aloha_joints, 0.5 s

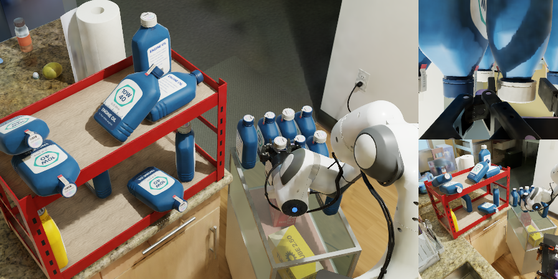R joints -81 31 30 -126 -158 126 155, 398 -578 72, 34 -90 -26, 94 35 -1, 54. Camera 198 617 1315, 24 -65 -72, -94 -35 0
[-1.405, 0.544, 0.516, -2.205, -2.753, 2.195, 2.699, 0.61]

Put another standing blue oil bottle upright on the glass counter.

[-1.378, 0.290, 0.656, -2.343, -2.441, 2.257, 2.606, 0.61]
